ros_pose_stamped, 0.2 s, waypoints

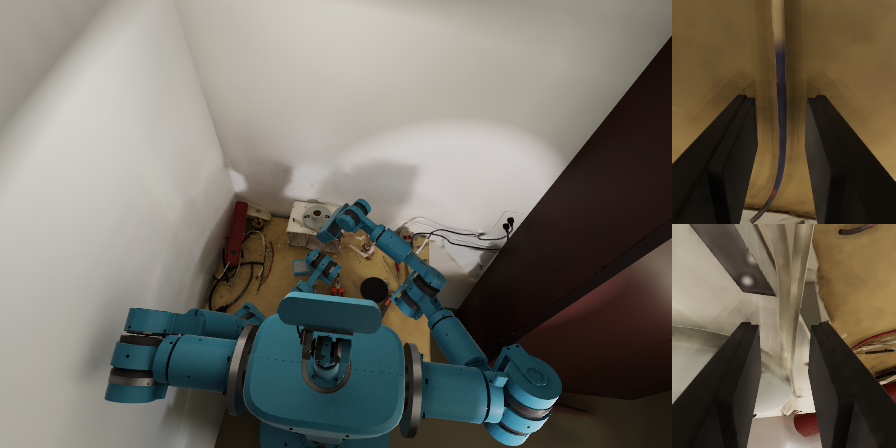R 585 86 129, 21 45 -86, -90 43 0, 20. L 465 108 19, 30 7 -95, -23 97 0, 20. Camera -153 -16 1260, 57 4 -82, 10 -99 3
right_pose: {position: {x: 0.5851, y: 0.0858, z: 0.1285}, orientation: {x: -0.517, y: 0.816, z: 0.140, w: 0.219}}
right_gripper: {position: 0.0199}
left_pose: {position: {x: 0.4655, y: 0.1078, z: 0.0189}, orientation: {x: -0.112, y: 0.981, z: 0.019, w: 0.155}}
left_gripper: {position: 0.0199}

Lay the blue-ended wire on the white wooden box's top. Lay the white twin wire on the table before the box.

right_gripper: {position: 0.0189}
left_pose: {position: {x: 0.4653, y: 0.1089, z: 0.0167}, orientation: {x: -0.113, y: 0.982, z: 0.018, w: 0.152}}
left_gripper: {position: 0.0183}
